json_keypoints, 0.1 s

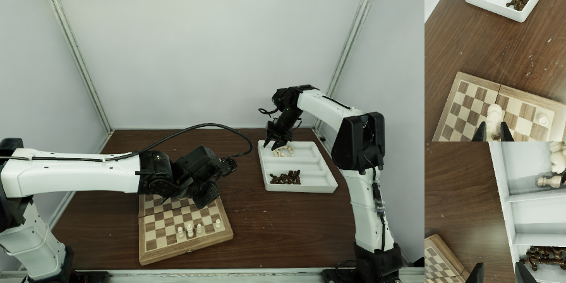R 442 -224 128, 6 30 -95, -25 -92 -31, 32. L 203 9 177, 56 -39 -73, -79 -52 -33, 14. Camera -177 6 656, 78 0 -63, -1 -100 -1
{"right": {"points": [435.2, -260.8, 242.5, 448.3, -200.5, 136.3, 435.4, -248.3, 120.3]}, "left": {"points": [135.9, 55.0, 264.6, 189.6, -0.2, 171.0, 216.6, 17.6, 182.3]}}

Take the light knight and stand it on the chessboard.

{"right": {"points": [456.9, -278.1, 235.0, 470.0, -226.9, 124.1, 463.5, -277.9, 112.3]}, "left": {"points": [121.7, 95.8, 261.5, 166.6, 51.9, 158.7, 183.1, 62.2, 163.4]}}
